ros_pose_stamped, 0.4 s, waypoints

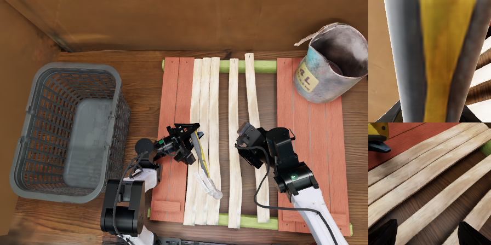R 352 -55 194, 50 55 -67, 77 -63 6, 53. L 387 93 165, 47 -88 -1, -46 -24 -86, 38. Camera 156 7 1128, 26 13 -96, 4 -99 -13
right_pose: {position: {x: 0.3517, y: -0.0553, z: 0.1944}, orientation: {x: -0.820, y: -0.405, z: -0.377, w: 0.147}}
right_gripper: {position: 0.0529}
left_pose: {position: {x: 0.3869, y: 0.0934, z: 0.1645}, orientation: {x: 0.352, y: -0.617, z: 0.703, w: 0.018}}
left_gripper: {position: 0.0380}

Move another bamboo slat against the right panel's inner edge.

right_pose: {position: {x: 0.3806, y: -0.0849, z: 0.1462}, orientation: {x: -0.928, y: -0.214, z: -0.292, w: 0.085}}
right_gripper: {position: 0.0537}
left_pose: {position: {x: 0.3862, y: 0.0930, z: 0.1647}, orientation: {x: 0.351, y: -0.618, z: 0.703, w: 0.020}}
left_gripper: {position: 0.0000}
